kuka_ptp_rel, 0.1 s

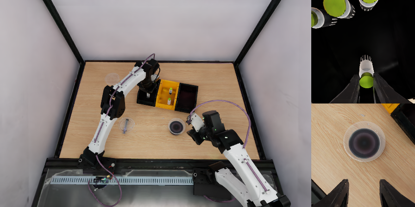R joints 27 50 43 -51 -13 -19, 186 -169 159, 37 43 -83, 76 -65 1, 36. L joints -25 142 132 -75 0 -1, 452 89 69, 8 -4 -100, -42 -91 0, 15. Camera -133 -22 968, 49 5 -87, 11 -99 0

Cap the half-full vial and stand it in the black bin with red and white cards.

R: GRIP(36.0)
L: GRIP(36.0)
